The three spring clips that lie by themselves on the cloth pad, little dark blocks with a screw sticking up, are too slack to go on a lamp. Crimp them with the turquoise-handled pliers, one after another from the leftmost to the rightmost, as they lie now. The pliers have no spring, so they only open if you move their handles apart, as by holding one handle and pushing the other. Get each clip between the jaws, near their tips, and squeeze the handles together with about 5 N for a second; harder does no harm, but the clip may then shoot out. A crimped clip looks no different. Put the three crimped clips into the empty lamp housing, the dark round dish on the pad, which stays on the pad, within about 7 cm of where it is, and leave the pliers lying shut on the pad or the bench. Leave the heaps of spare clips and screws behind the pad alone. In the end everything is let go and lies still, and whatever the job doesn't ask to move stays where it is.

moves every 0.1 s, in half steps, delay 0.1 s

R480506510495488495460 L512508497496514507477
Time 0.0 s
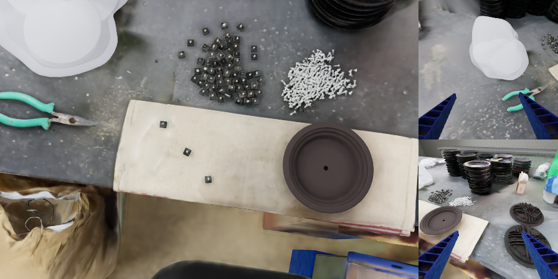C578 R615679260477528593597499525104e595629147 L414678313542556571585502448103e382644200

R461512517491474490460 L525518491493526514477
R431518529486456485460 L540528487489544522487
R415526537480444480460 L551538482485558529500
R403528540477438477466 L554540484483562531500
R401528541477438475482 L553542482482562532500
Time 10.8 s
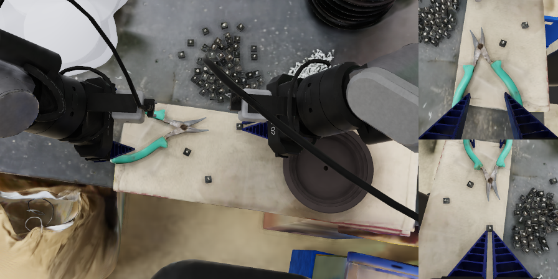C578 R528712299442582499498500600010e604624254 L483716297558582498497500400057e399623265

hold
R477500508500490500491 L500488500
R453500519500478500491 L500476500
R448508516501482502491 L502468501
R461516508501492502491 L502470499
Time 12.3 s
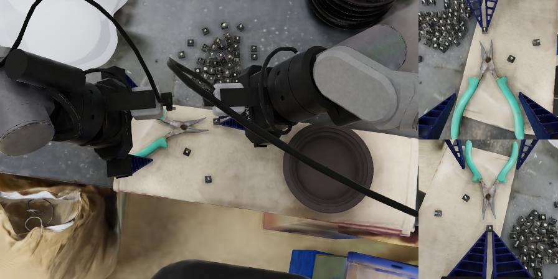C578 R518714302442581492487500599010e596628261 L489715299557582506510500400103e402621267

L500500500
hold
hold
R491504498502500499504
R484508496
R481508493 L500500500499500498494
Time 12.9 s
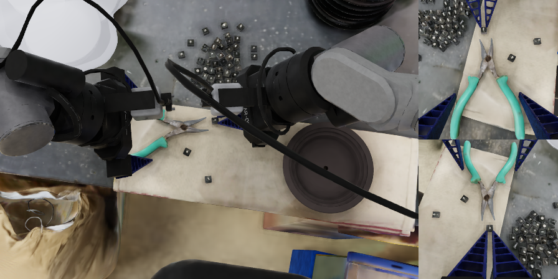C578 R517715302442581493487499599010e596628261 L489716299557582506510500401103e402622267

R482504496 L500500500499500498494
R491502496 L501500502500500500488
L502498501500500500488
L502498499500500500488
L500500500500500500488
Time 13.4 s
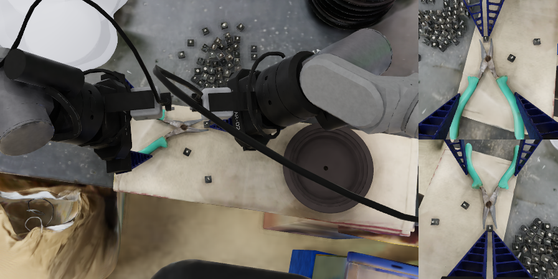C578 R514716301442581493486499599010e595628262 L489716299557582506510500401087e402622267

L500500500500500500488
L499500498500500500488
L499500498500500500488
L499502498500500500488
L500502500500500500488
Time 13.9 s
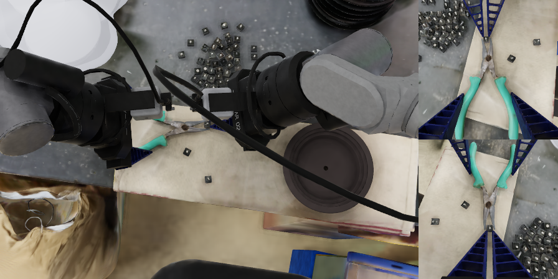C578 R515716301443582493487499599010e595628262 L489716299557582506510500401076e402622267

L500500500500500500488
L500500500498500501488
L500502500500500500494
L500502500500500500494
L500500500500500500494
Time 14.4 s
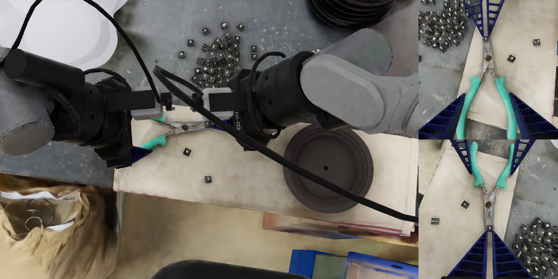C578 R515716301443582493487499599010e595628262 L489716299557582506510500401073e402622267

L498500501500500500504
hold
hold
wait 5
R500500500500500500490 L500500500500500500514
L500500500500500500510
